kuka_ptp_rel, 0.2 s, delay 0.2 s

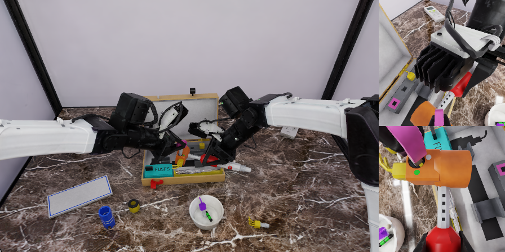R joints 39 118 93 -40 -29 -32, 345 -49 99, 1 61 -79, 96 -21 -16, 30. L joints -41 102 70 -4 18 9, 346 27 159, 37 -74 -56, -87 -48 7, 7. Camera -169 -1 663, 76 0 -65, 0 -100 -1

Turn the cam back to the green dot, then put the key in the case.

R: PTP_REL {A1 0.00, A2 0.03, A3 -0.03, A4 0.06, A5 -0.02, A6 0.00}
R: GRIP(17.4)
L: PTP_REL {A1 1.92, A2 3.16, A3 4.50, A4 -5.20, A5 7.31, A6 5.90}
L: GRIP(1.3)
